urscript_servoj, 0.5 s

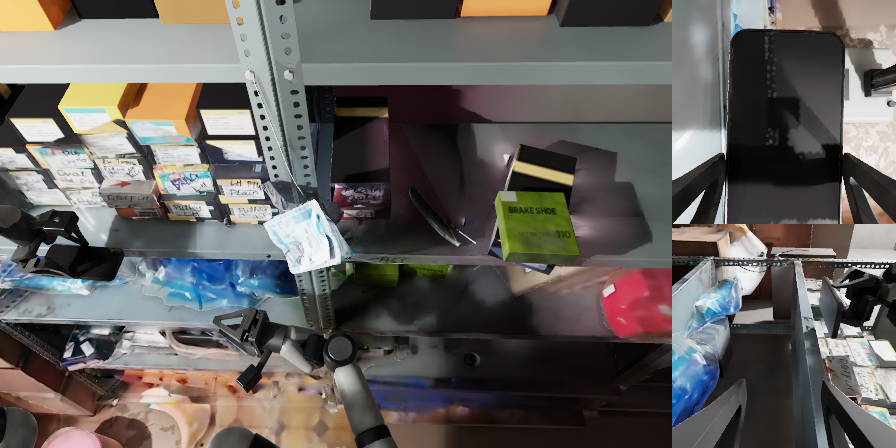R joints 13 69 13 -136 -24 -56 -3, 386 -86 -68, 17 98 0, -1 0 100, 47. L joints -3 135 34 -119 77 10 -78, 467 202 38, -2 -45 -89, -100 1 1, 72. Torso joints 640. Base. Camera 22 -372 816, 57 7 -82, 7 -100 -4
servoj([0.2268, 1.2106, 0.2275, -2.3652, -0.4178, -0.9688, -0.0568]) # right
rq_move(122) # right
servoj([-0.0553, 2.3564, 0.5880, -2.0685, 1.3493, 0.1706, -1.3686]) # left
rq_move(50) # left
set_torso([0.640])
set_base([0.000, 0.000, 0.0000])

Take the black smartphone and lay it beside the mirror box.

servoj([0.2716, 1.1022, 0.1579, -2.4150, -0.5242, -0.9089, -0.1144]) # right
rq_move(120) # right
servoj([-0.1597, 2.3199, 0.5866, -2.2692, 1.3885, 0.2273, -1.2783]) # left
rq_move(167) # left
set_base([0.000, 0.000, -0.0003])
